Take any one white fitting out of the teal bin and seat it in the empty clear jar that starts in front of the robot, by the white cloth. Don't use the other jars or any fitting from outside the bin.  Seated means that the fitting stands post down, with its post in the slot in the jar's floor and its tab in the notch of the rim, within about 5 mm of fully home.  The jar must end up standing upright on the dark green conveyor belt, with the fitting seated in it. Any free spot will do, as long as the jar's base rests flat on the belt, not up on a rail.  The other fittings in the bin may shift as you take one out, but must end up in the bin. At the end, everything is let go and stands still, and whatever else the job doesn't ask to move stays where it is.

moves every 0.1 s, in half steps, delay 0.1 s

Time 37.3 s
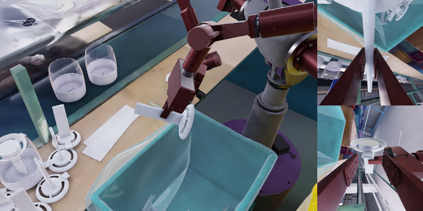C544 R523672428474483405530405509042e520604537 L503664409463592491497489401011e605562373

R501504471e504512487
R500502494
hold
hold
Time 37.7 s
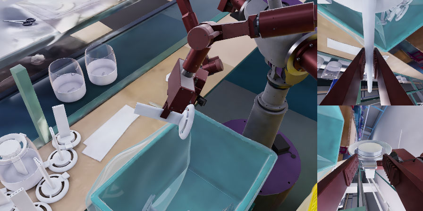C544 R524672422473482405530405509042e521608534 L503664409463592491497489401011e605562373

hold
R498500499
R496500501
R496500501e466528529
R496502499e456538539
R496502501499502497460
R500500500501502498460
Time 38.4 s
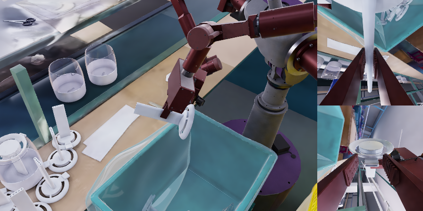C544 R522672423472482406530405509034e516611539 L503665409463592491496489401011e605562373

R500500500500500500474
R498500499500500500474
R500500500500500500474
hold
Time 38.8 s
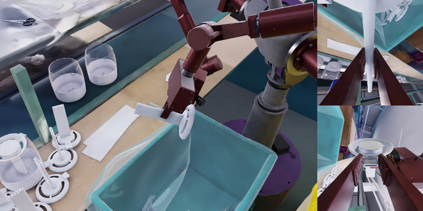C544 R523672423472482406530405509026e516612539 L503665409463593491496489401010e605562373

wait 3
L500498500500500500529
L502498501500500500529
L506488502500500500515
L510478503
L510472503
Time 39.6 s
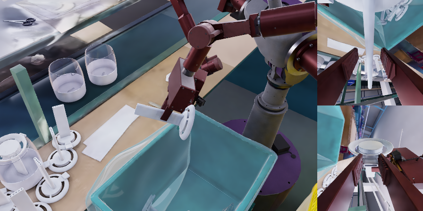C544 R523673422472483406530405509026e516612539 L503663409463592491497489401039e606561373

L510472501
L510474501
L510474503
L511474504
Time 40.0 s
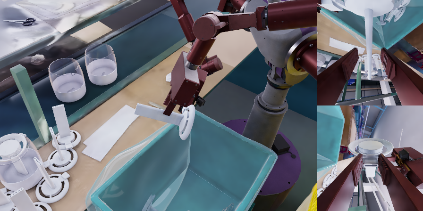C544 R523673422472483406530405509026e516612539 L505658409463592491497489401039e610560373

L510472503
L510472503
L512472502
L510474501
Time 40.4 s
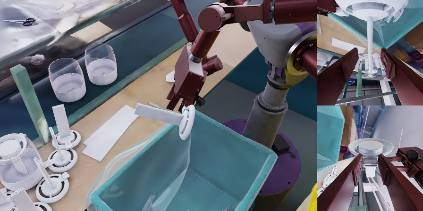C544 R523673422472483406530405509026e516612539 L508652410463592491496489401039e613559373

L506486502
L502496501
hold
hold
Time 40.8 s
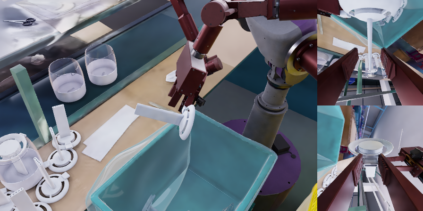C544 R523673422472483406530405509026e516612539 L509650410463592491497489401039e614558372

R484500510501504498490e498496506
R447502536499510489490e491484520
R397504572498520479490e487468542
R359502609496530472490e483456562
R333496644494536467490e482446576
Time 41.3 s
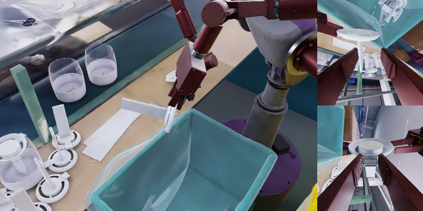C544 R508673433460485409519402507026e514607545 L509650410463592491497489401039e614558372

R321488681489544463490e486436592
R329480704482550463490e493438596
R344476723475552465490e497440602
R370474727472550470490e504446600
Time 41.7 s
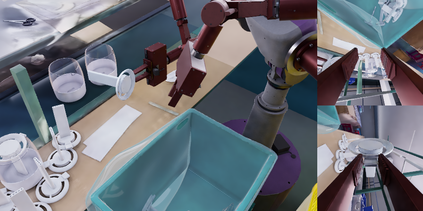C544 R472671473430492429494401516026e511595564 L509650410463592491497489401039e614558372

R402478712472546475490e509454591
R430478690475540480490e512460581
R457484642481530488490e513472559
R477490587487518494490e508484534
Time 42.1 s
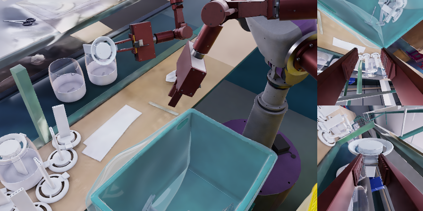C544 R453667515410496456486409538026e513586581 L509650410463592491497489401039e614558372

R492496533495508496490e504494514
R498500506
hold
hold
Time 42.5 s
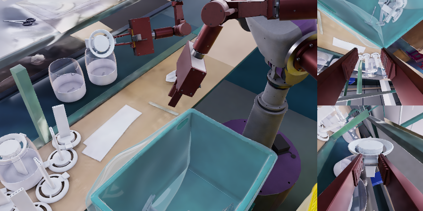C544 R451666523408496462486411543026e514585585 L509650410463592491497489401039e614558372

hold
R497502503496502499490e499502504
R489508515484508491490e493508515
R480516531466514481490e489516528
R472524543453522475490e484524539
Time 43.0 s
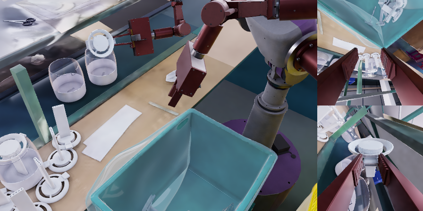C544 R449667525406498466483416551026e512586587 L509650410463592491497489401039e614558372

R469532553444528470490e481532548
R470538562436532469490e481536553
R473542565434534471490e483538553
R477544566433536473490e484538556
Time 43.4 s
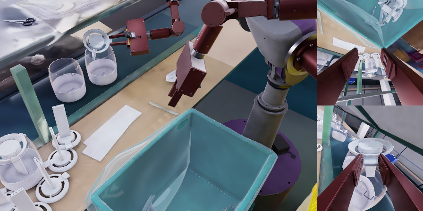C544 R443674536401508486483451586027e509592597 L509650410463592491497489401039e614558372

R483542562440536477490e488536551
R488538553450532480490e492532544
R492528539461524485490e495524534
R497518524477514493490e498514520
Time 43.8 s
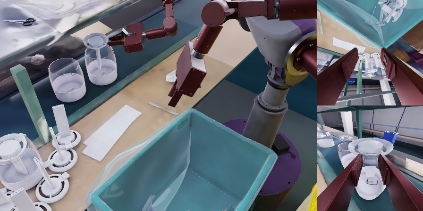C544 R440682548403522504502492600027e507599607 L509650410463592491497489401039e614558372

R498508508490506497490e498506506
hold
hold
hold
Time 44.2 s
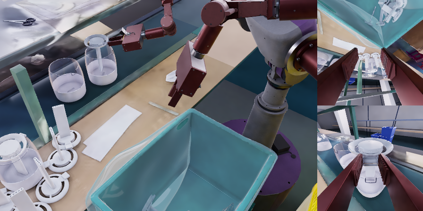C544 R439684550403525506506499600027e506601609 L509650410463592491497489401039e614558372

hold
R502508501
R501516503
R501518503
R502516501
R502514501501498498490
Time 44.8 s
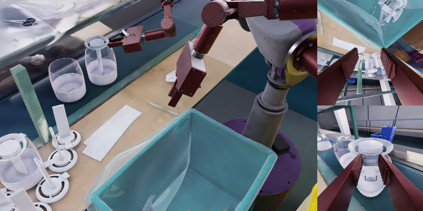C544 R440687550403525506506500600027e506602608 L509650410463592491497489401039e614558372

R502512501e501496492
R502510501e499496489
R502510501
R500508500
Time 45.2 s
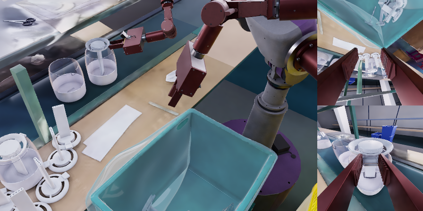C544 R440689550403526506506500600027e505602607 L509650410463592491497489401039e614558372

R500508500
R500508500
R500508500
R500506500
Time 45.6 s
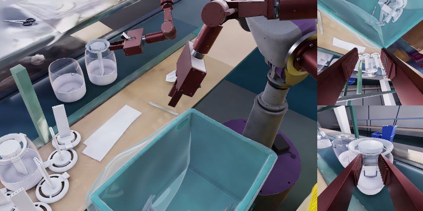C544 R440691550403526505506500600027e505603606 L509650410463592491497489401039e614558372

R500506500e502492488
R500504500e502490486
R500504500
R498504499
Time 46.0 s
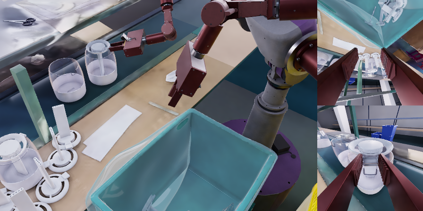C544 R440692550403526505506500600027e504603604 L509650410463592491497489401039e614558372

R500504500
R500504500
R500506500
R501506498
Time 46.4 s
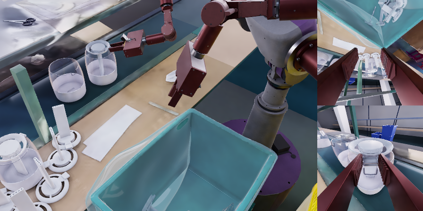C544 R440693550403525505506500600027e504603604 L509650410463592491497489401039e614558372

R500504500
R500504500e501492490
R500504500e502492488
hold
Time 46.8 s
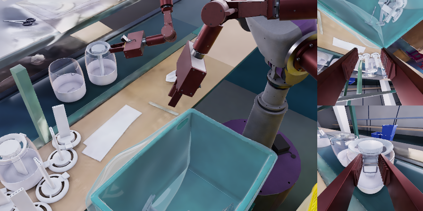C544 R440694550404526505506500600027e504604603 L509650410463592491497489401039e614558372

hold
hold
hold
R500500500500500500514
R500500500500500500512
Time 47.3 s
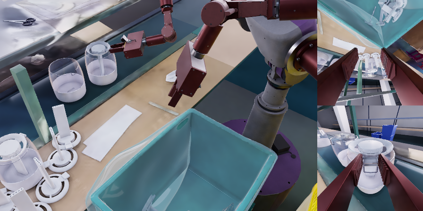C544 R440694550403526505506500600029e504603602 L509650410463592491497489401039e614558372

R500500500500500500506
hold
hold
hold
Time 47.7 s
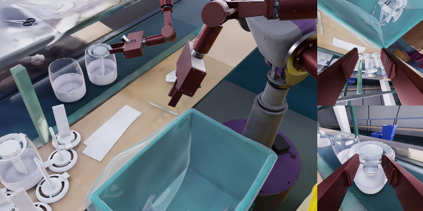C544 R440694550403526505506500600039e504603602 L509650410463592491497489401039e614558372

hold
R509494499
R519486500
R521482498
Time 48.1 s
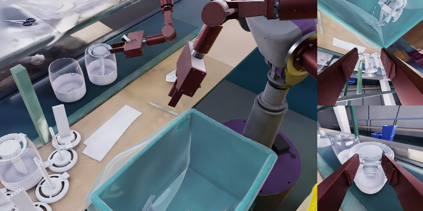C544 R441693550403525505506499600039e504603602 L509650410463592491497489401039e614558372

R522482496
R521482498
R519480500
R520478498e513474492
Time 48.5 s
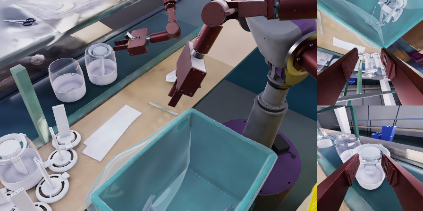C544 R446689550403525505506500600039e506600602 L509650410463592491497489401039e614558372

R518478497e514472490
R514482496
R509492499
hold
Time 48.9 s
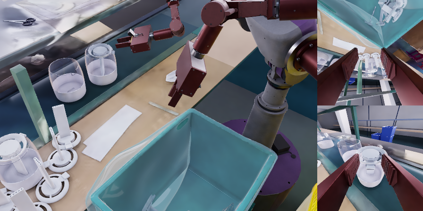C544 R449686549403525505505499600039e507596601 L509650410463592491497489401039e614558372

hold
hold
hold
hold
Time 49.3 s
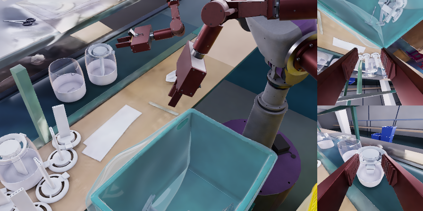C544 R449686549403525506506499600039e507596601 L509650410463592491497489401039e614558372

hold
hold
hold
hold
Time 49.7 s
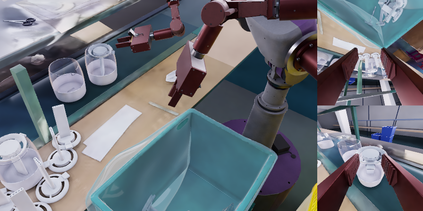C544 R449686549403525506506499600039e507596601 L509650410463592491497489401039e614558372

hold
hold
hold
hold
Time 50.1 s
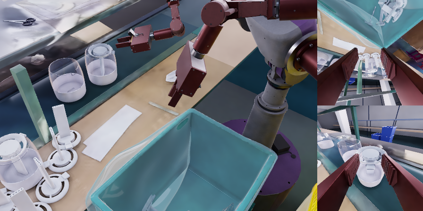C544 R449686549403525506506499600039e507596601 L509650410463592491497489401039e614558372

done
